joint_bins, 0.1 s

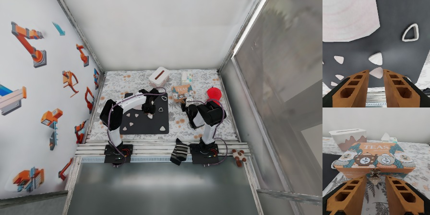R joints 21 106 16 74 12 3, 370 -202 57, 95 14 -28, 15 -99 1, 36. L joints -41 107 79 -62 -2 -33, 261 87 65, 0 1 -100, -11 -99 -1, 27. Camera -177 -15 954, 48 1 -88, -1 -100 -2

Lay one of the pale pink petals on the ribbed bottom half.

128 128 128 128 128 128 93 129 130 125 133 128 129 63
